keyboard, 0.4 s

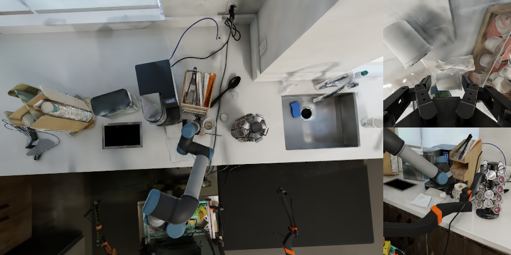R 58 1438 117, 28 93 24, 0 -25 97, 60. Camera 1470, 0 100 6, 100 0 0

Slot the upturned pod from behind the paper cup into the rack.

> x60
